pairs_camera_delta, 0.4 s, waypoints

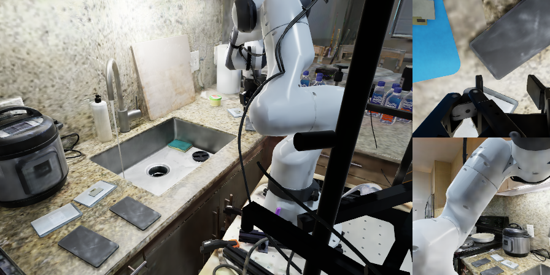R 218 -147 1371, 1 88 48, -73 33 -59, 57. Camera 577, 0 -88 -47

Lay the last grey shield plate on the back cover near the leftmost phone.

position x=+139 y=-1 z=+15 rotation rx=-0.9 ry=+1.2 rz=+1.4 grip=-1
